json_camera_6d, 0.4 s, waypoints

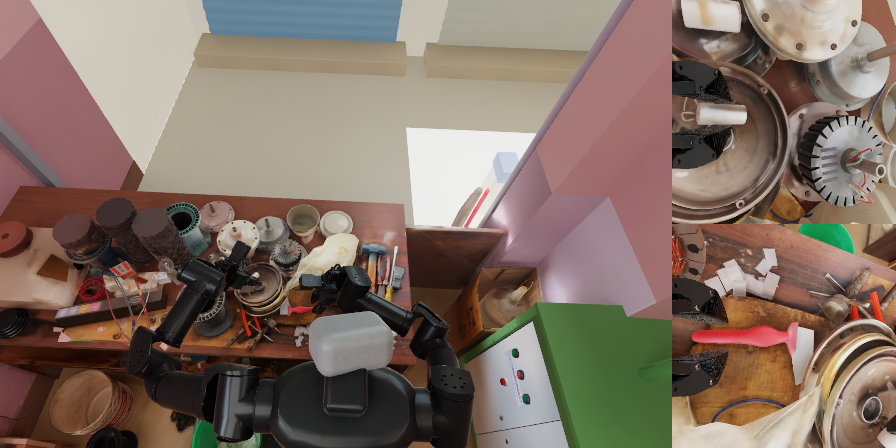R -85 312 1388, -43 54 72, -13 -83 55, 27. L -321 206 1406, 25 15 96, 84 45 -30, 23. Camera 1377, 2 -54 -84
{"right": {"position": [-0.085, 0.312, 1.388], "rotation": [-0.895, -0.144, -0.422, -0.126, -0.826, 0.549], "gripper": 0.027}, "left": {"position": [-0.321, 0.206, 1.406], "rotation": [0.479, -0.878, 0.013, 0.840, 0.454, -0.296], "gripper": 0.023}}

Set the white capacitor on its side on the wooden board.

{"right": {"position": [-0.025, 0.262, 1.309], "rotation": [-0.906, -0.055, -0.420, -0.196, -0.824, 0.532], "gripper": 0.027}, "left": {"position": [-0.263, 0.190, 1.333], "rotation": [0.262, -0.957, -0.126, 0.922, 0.287, -0.261], "gripper": 0.000}}
